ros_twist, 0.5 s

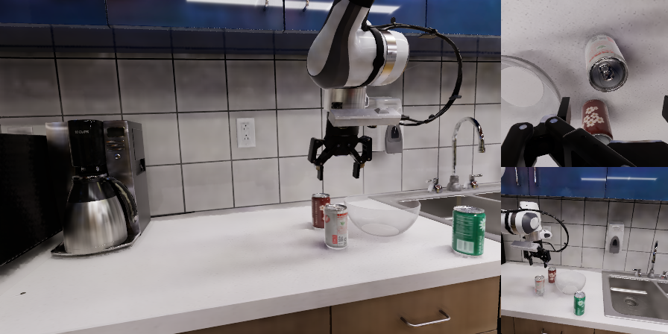R 590 14 178, 19 -2 -98, 11 99 0, 87. Camera 9 337 287, 98 -17 -11, -18 -98 -5

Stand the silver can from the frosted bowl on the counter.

twist: {linear: {x: 0.000, y: 0.000, z: 0.001}, angular: {x: 0.00, y: 0.00, z: 0.00}}
gripper: {position: 0.087}
